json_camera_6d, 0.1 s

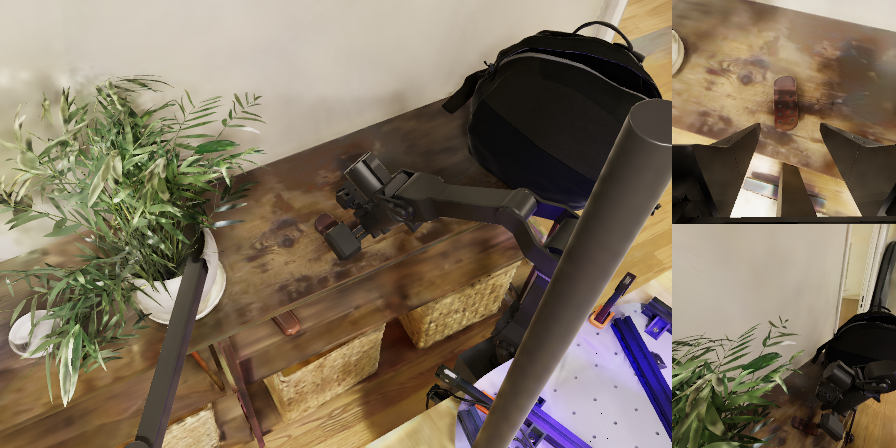R 40 7 1202, -36 19 91, 73 -55 40, 69. Camera 1060, -1 -58 -81
{"arm": {"position": [0.040, 0.007, 1.202], "rotation": [-0.579, -0.814, -0.057, 0.733, -0.549, 0.401], "gripper": 0.069}}

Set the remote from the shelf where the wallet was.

{"arm": {"position": [0.058, 0.000, 1.174], "rotation": [-0.583, -0.811, -0.059, 0.730, -0.554, 0.401], "gripper": 0.068}}
